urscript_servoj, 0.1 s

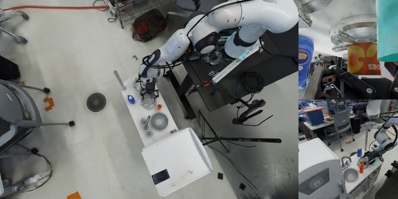R joints -10 91 1 -68 92 132 -155, 638 50 54, 39 70 -59, -87 49 0, 87. Camera 742 315 1256, -9 -22 -97, -93 38 0
servoj([-0.1770, 1.5909, 0.0197, -1.1849, 1.6118, 2.2982, -2.7004])
rq_move(0)

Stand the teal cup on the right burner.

servoj([-0.1810, 1.5365, 0.0211, -1.2500, 1.6124, 2.2929, -2.7157])
